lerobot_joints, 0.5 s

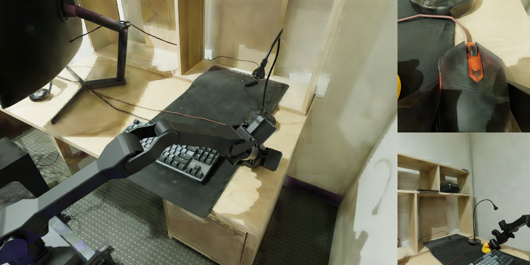R joints -28 158 130 -20 -23 -24, 614 -253 18, 73 6 -68, 8 -100 1, 61. Camera 8 -461 622, 62 45 -64, 58 -81 0
{"j1.pos": -28.3, "j2.pos": 158.1, "j3.pos": 129.7, "j4.pos": -19.7, "j5.pos": -23.2, "j6.pos": -24.2, "grip.pos": 71}

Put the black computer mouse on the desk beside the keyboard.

{"j1.pos": -28.6, "j2.pos": 155.4, "j3.pos": 127.9, "j4.pos": -20.2, "j5.pos": -22.9, "j6.pos": -24.1, "grip.pos": 62}
